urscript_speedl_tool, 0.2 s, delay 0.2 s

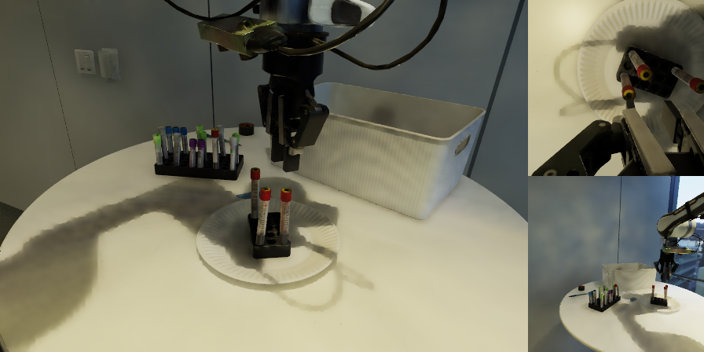R 34 191 454, -2 100 0, -45 -1 89, 30. Camera 346, 1 44 90, 100 -3 0

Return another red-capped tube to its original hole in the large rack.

speedl(in_tool([-0.003, -0.004, 0.030, -0.01, 0.01, 0.01]), a=5)
rq_move(168)
